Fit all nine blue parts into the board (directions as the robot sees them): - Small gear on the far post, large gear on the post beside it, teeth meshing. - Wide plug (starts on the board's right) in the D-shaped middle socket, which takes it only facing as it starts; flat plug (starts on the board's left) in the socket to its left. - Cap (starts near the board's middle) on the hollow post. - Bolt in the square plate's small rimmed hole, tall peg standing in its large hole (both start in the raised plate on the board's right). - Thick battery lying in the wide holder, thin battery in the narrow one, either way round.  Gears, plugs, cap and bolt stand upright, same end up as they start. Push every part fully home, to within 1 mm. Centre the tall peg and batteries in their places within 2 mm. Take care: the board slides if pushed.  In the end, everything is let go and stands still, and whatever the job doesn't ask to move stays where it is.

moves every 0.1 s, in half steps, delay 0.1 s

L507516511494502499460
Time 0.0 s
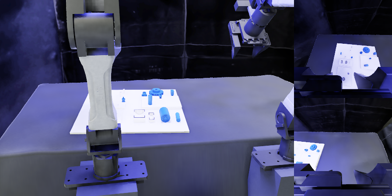C522 R587557493491571570599501512074 L462556477489570571599502513074

L513534524488504499460
L524556539480506498468
L531578550472508497490
L529578546472508497509
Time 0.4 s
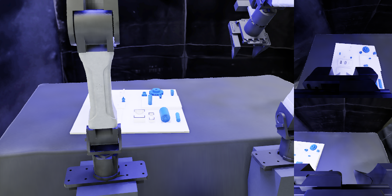C522 R587557493491571570599501512074 L464560481492573568599502510025

L527576543472506497500
L527574543472506497500
L530572542474506497500
L532582538470506497500
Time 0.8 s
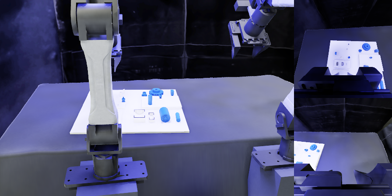C522 R587557493491571570599501512074 L468570489496581559600502505028

L534586534466506496500
L533582532466506496500
L530580519466506496500
L526576505466504498500
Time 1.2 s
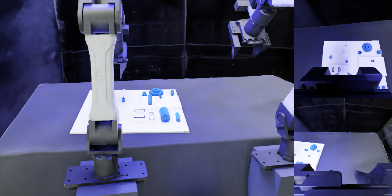C522 R587557493491571570599501512074 L472579499498586551600502500028

L522570498468504498500
L523564494470504497500
L519558488472502497500
L516554484476502497500
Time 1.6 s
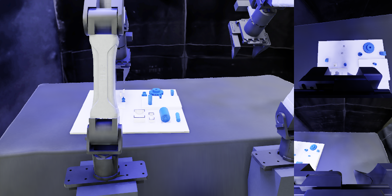C522 R587557493491571570599501512074 L474585503499589545600502498028

L514550481478502498500
L514550481478502498500
L514550483480502498500
L514550483480502498500
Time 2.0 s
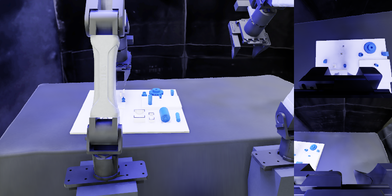C522 R587557493491571570599501512074 L475588504499591542600502498028

L514548483480502498500
L514544483482502496500
L512538481484502496500
L512534479484500496500
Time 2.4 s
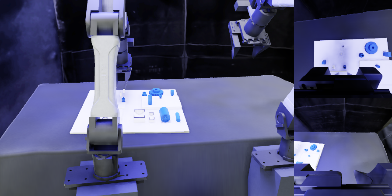C522 R587557493491571570599501512074 L475590505499591541600502498028

L512534479484500496500
L512534479484500496500
L512534479484500496500
L512530479484500496500
L510522481488500499500
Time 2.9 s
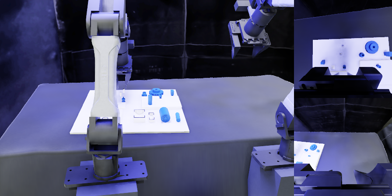C522 R587557493491571570599501512074 L476593504500593538600501497028

L506510487494500499500
L501500494
hold
hold
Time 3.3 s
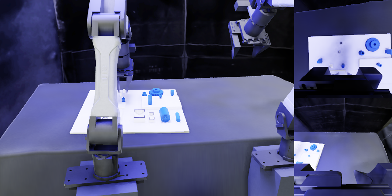C522 R587557493491571570599501512074 L477595502501594534600500497028

hold
L498512504
L495526508
L495526508
L495536511
L494542515
L494544519
L494538519
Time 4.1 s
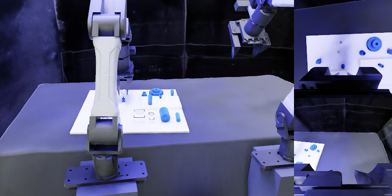C522 R587557493491571570599501512074 L477597502501594533600500497028

L494532519
L494528519
L494530519
L494534519
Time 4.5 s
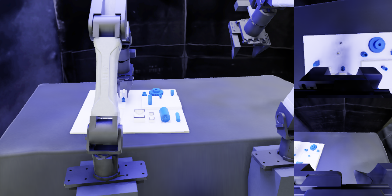C522 R587557493491571570599501512074 L477600503501594533600500497028

L494534517
L494528513
L495520511
L495516511
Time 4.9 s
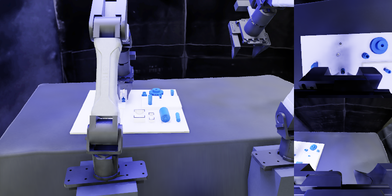C522 R587557493491571570599501512074 L477603504501595533600500497028

L495514511
L495516511
L495514509
L495510508
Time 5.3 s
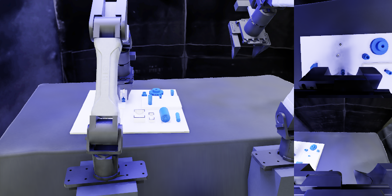C522 R587557493491571570599501512074 L477604505501594534600500497028

L496504504
L496500502
L496500500
hold
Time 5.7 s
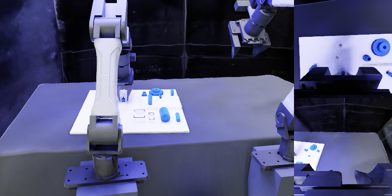C522 R587557493491571570599501512074 L477605506501594535600500497028

hold
hold
hold
L500498498498500500472
L500498498498500500472
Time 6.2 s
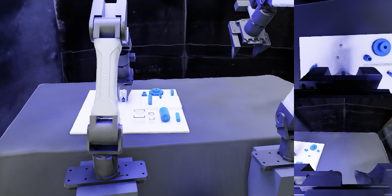C522 R587557493491571570599501512074 L476605506501594535600500497021

L500498500498500500486
L500498500498500500490
L500498500498500500490
L500498500498500500490
L500478504504500498490
L499458506508500499490
L501438510514500500490
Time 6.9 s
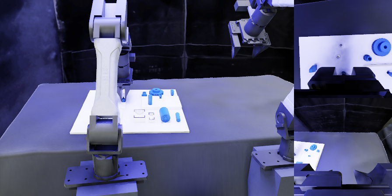C522 R587557493491571570599501512074 L476605506501594534600500497011

L501416512520500500490
L500404514522500500490
L500396516526500499490
L481418510518494500490
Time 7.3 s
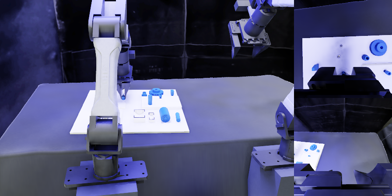C522 R587557493491571570599501512074 L476601506501593537600500497011

L459442504510490499490
L444462498502486500490
L442470494500486500490
L454474495498488500490
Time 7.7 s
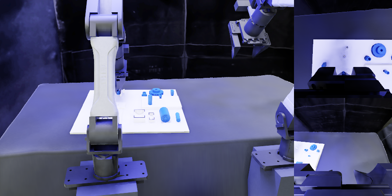C522 R587557493491571570599501512074 L470597507499592540600500503011

L468482494498492500490
L476486495498494502490
L484492496
L490498497
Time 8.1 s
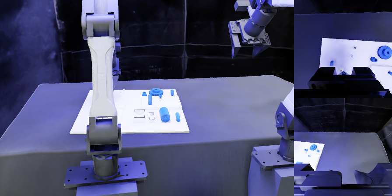C522 R587557493491571570599501512074 L464595506497592539600500508011

L492504499498498500490
L492510501
L492514499
L494512501
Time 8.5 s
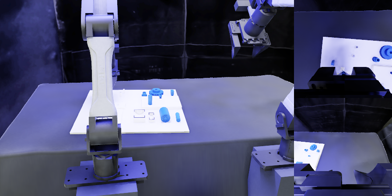C522 R587557493491571570599501512074 L463596505497593537600500509011

L498506502
L500506502
L500506502
L500506502
L500506502
L500506502
L500506502
L500506502
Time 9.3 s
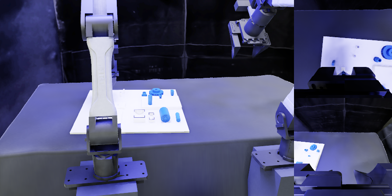C522 R587557493491571570599501512074 L462597505497593537600500509011

hold
hold
hold
hold
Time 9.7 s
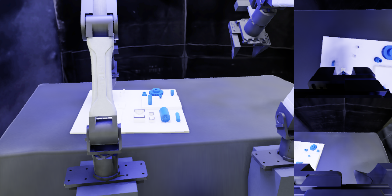C522 R587557493491571570599501512074 L462598506497593537600500509011

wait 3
L500504498498498500490
L498508498
L498512498496498502490
L498516498
L500516496494498499490
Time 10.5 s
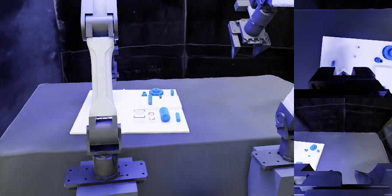C522 R587557493491571570599501512074 L462598506497593537600500509011

L498514498
L500508498
hold
hold
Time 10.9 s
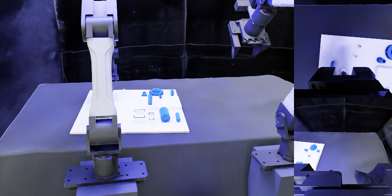C522 R587557493491571570599501512074 L462601505497594535600500509011

hold
L500506500
L500510498498498502490
L500512498
L498510498
L500506498
L500504498
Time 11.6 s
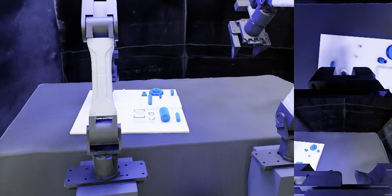C522 R587557493491571570599501512074 L462602505497594535600500509011

L500504498
L500504498
L498504498
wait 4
L500502498498500500515
L500502498498500500515
L500502498498500500514
hold
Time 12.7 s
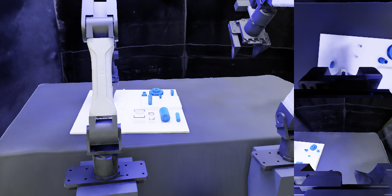C522 R587557493491571570599501512074 L462603505497594534600500509026

L498494500
L500494500
L500494500
L500476502506500501500
L499460506510500501500
L499442508514500502500
L499424510520500502500
L499414512522500502500
L499410510522500502500
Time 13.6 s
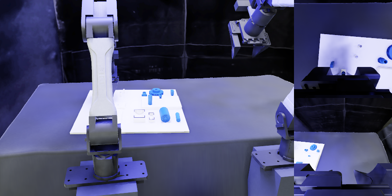C522 R587557493491571570599501512074 L462601505497593535600500509024

L487428509512494501500
L475446507502490500500
L463456508494486499500
L455466509492484499500
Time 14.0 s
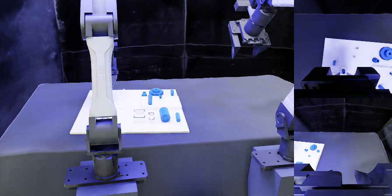C522 R587557493491571570599501512074 L461593507496592539599499511024

L456488499486484498500
L467500488482486498500
L479500488484490498500
L487498492490494499500
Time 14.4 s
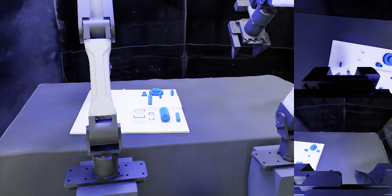C522 R587557493491571570599501512074 L455591509495594535598499518024

L488500497494494499500
L486502502496494500500
L483504506496494502500
L483502508498494502500
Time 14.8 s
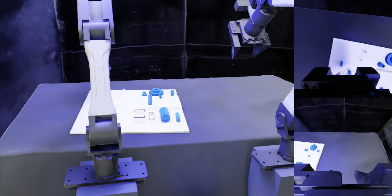C522 R587557493491571570599501512074 L454593508495595531598499520024

L487496507
L489492505
L489488505
L489488505
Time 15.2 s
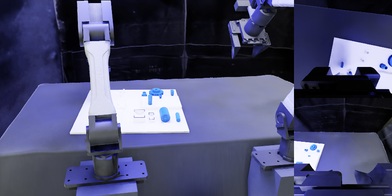C522 R587557493491571570599501512074 L454595508495595529598499521024

L489488505
L489488505
L491490505
L494494503
hold
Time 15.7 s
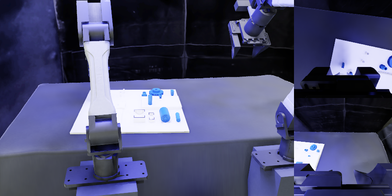C522 R587557493491571570599501512074 L453593509493595530598500522024

hold
hold
hold
hold
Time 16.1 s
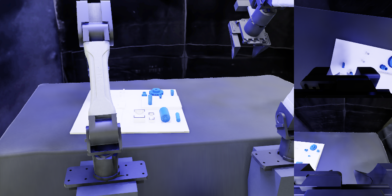C522 R587557493491571570599501512074 L452593509493595530597500522024

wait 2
L502512504500506500500
L499526510500510500500
L499524510500510500500
L500530514502514500500
L500526518504516500500
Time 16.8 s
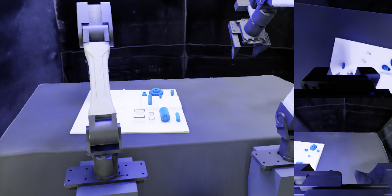C522 R587557493491571570599501512074 L452596508494596527598500521024

L500524522506518501500
L500522520506516499500
L500522520508516499500
L500520522508514499500
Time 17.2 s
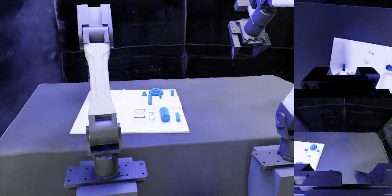C522 R587557493491571570599501512074 L452599509494596526598501518024

L502522522508516499500
L504528519506516497500
L506526517506514497500
L507520513506512497500
